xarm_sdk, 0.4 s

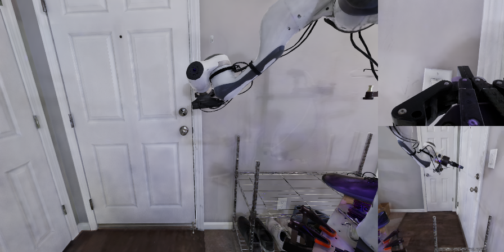R 720 8 429, 58 -74 -35, 76 64 -10, 0. Camera 55 616 499, 79 -55 -26, -58 -81 -4
arm.set_servo_cartesian([720.2, 7.7, 429.0, -164.0, 68.5, 145.3])
arm.set_gripper_position(0)

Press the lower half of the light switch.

arm.set_servo_cartesian([756.0, -34.6, 460.8, 28.4, 84.6, -34.5])
arm.set_gripper_position(2)
